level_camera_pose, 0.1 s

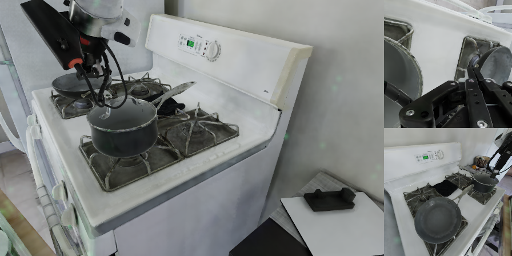R -265 206 566, -45 80 40, -62 -60 50, 4. Camera 437, 3 52 85, 100 -5 0
R434551392455580540438440550004

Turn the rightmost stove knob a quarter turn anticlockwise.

R433550381455577545442436551000
